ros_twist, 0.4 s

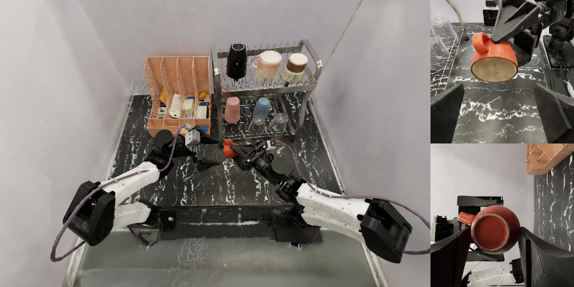R 220 -46 219, 77 64 -2, 0 -2 -100, 59. L 214 24 223, 7 -100 -1, -100 -7 1, 89. Camera -125 11 849, 51 2 -86, 0 -100 -3

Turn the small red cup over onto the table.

right_twist: {linear: {x: 0.000, y: 0.001, z: 0.002}, angular: {x: 0.00, y: 0.00, z: 0.00}}
right_gripper: {position: 0.018}
left_twist: {linear: {x: 0.000, y: -0.001, z: 0.000}, angular: {x: 0.00, y: 0.00, z: 0.00}}
left_gripper: {position: 0.089}
